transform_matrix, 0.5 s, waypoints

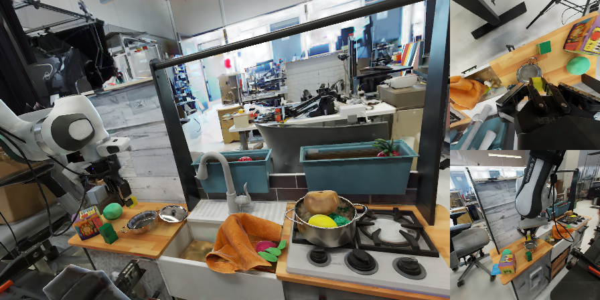R 611 193 223, 10 -3 -99, 35 94 1, 29. Camera 188 -407 537, 85 42 -31, 38 -90 -20
matrix: -0.933 0.347 0.098 0.611 0.346 0.938 -0.031 0.193 -0.103 0.005 -0.995 0.223; gripper: 0.029

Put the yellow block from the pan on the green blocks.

matrix: -0.982 0.164 0.092 0.552 0.163 0.986 -0.018 0.231 -0.094 -0.002 -0.996 0.231; gripper: 0.000
